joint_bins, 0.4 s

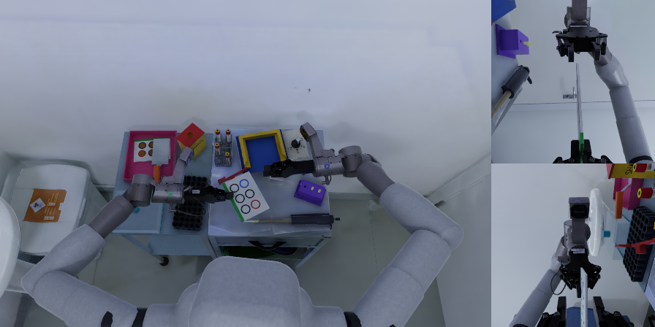R joints 81 45 -112 -69 127 53 60, 427 -59 179, -13 99 1, -1 1 -100, 29. L joints -37 58 58 -96 -131 56 -24, 350 47 168, -3 -100 0, 0 0 100, 3. Camera 30 -1 1134, 40 1 -92, 2 -100 0

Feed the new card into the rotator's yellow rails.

128 126 128 124 136 124 120 101 99 113 148 154 136 152 114 0
